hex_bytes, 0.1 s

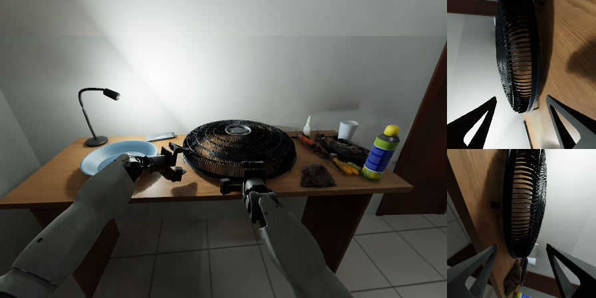R 93 419 560, -1 30 95, -1 -96 30, 89. L -149 420 661, 70 30 65, -22 95 -20, 89. Camera 494, 0 49 87, 100 0 0

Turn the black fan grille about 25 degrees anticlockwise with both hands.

8127DB87D80080080002A7FB81C87280080080003A
